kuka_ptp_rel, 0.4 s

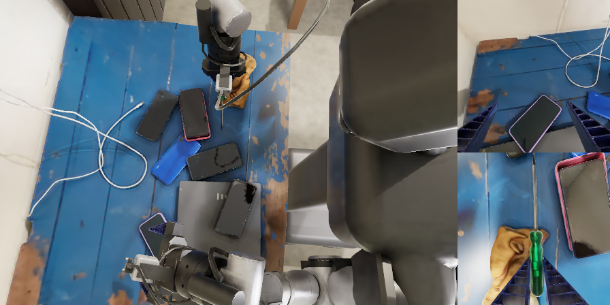R joints -35 -77 45 -111 -82 65 -145, 301 -270 66, -1 28 -96, 100 5 0, 18. L joints -8 8 7 -137 14 83 92, 441 220 199, 81 -12 -58, -14 -99 0, 103. Camera 257 132 917, 1 -22 -97, -100 -8 1

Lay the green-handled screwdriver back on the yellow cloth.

R: PTP_REL {A1 1.45, A2 1.76, A3 1.18, A4 3.28, A5 1.41, A6 -2.03, A7 -2.56}
R: GRIP(0.0)
